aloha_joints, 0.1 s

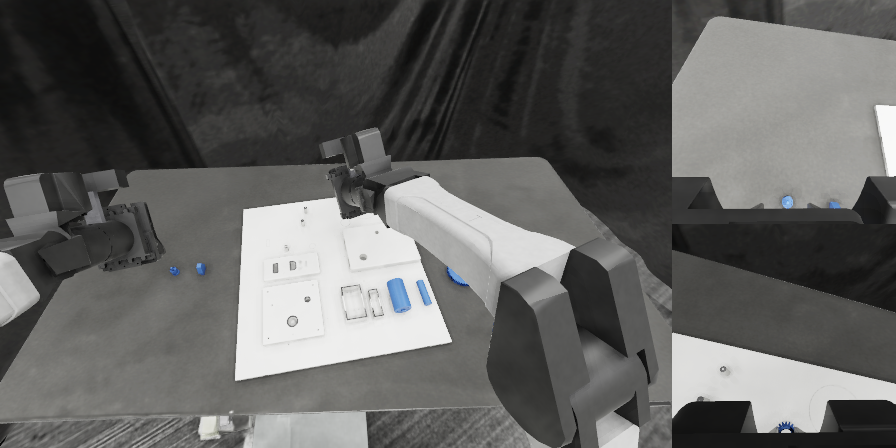R joints 19 133 110 -20 0 0, 566 -50 62, 70 25 -67, 34 -94 0, 12. L joints 10 103 74 -16 0 0, 459 328 94, 70 12 -70, 17 -99 0, 38. Camera 157 -11 544, 61 -2 -79, -6 -100 -2
[0.169, 1.799, 1.294, -0.274, 0.006, -0.002, 0.51, 0.339, 2.322, 1.925, -0.341, -0.006, 0.000, 0.16]

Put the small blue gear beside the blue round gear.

[0.169, 1.799, 1.294, -0.274, 0.006, -0.002, 0.51, 0.272, 2.116, 1.740, -0.370, 0.025, 0.022, 0.00]
